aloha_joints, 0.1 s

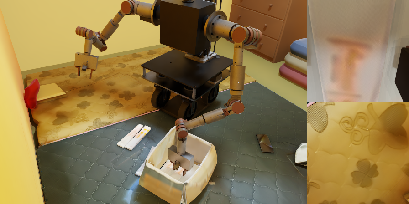R joints -78 52 103 -120 40 116 -19, 460 -452 359, 29 -1 -96, 61 -77 20, 72. L joints -106 -72 136 -67 -28 67 -47, 459 376 37, 0 0 -100, 5 -100 0, 58. Camera 1320 938 1210, -62 -55 -56, -66 75 0
[-1.857, -1.256, 2.366, -1.164, -0.482, 1.172, -0.828, 0.81, -1.367, 0.912, 1.792, -2.093, 0.700, 2.019, -0.337, 1.00]

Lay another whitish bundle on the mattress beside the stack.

[-1.858, -1.261, 2.367, -1.149, -0.482, 1.163, -0.823, 0.80, -1.367, 0.912, 1.792, -2.093, 0.700, 2.019, -0.337, 0.99]
